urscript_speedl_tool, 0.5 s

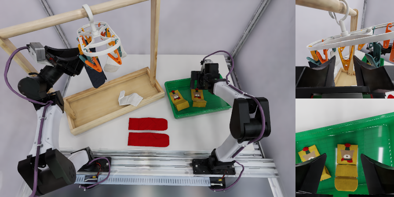R 297 774 557, 0 72 70, 100 1 -2, 85. L -249 411 446, 66 -38 65, 70 -2 -72, 41. Camera 864, -1 86 52, 100 1 0

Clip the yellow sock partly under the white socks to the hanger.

speedl(in_tool([-0.005, 0.001, 0.002, 0.00, 0.00, 0.00]), a=5) # right
rq_move(5) # right
speedl(in_tool([0.000, 0.000, 0.000, 0.00, 0.00, 0.00]), a=5) # left
rq_move(134) # left
